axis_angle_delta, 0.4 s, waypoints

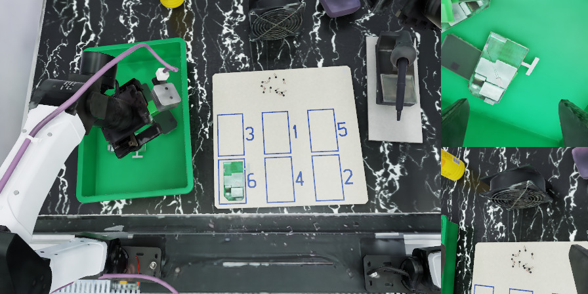R 418 -190 331, 87 33 -38, 11 -86 -49, 88. L 261 266 115, 22 -24 -95, -88 -47 -9, 63. Camera 3 11 850, 29 9 -95, 4 -100 -8

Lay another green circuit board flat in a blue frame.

right position: 0.0 0.0 0.0; rotation: 0.03 -1.00 0.08 0.1
left position: 1.6 3.3 -2.2; rotation: -0.02 -0.08 -1.00 18.4; gripper: 6.3
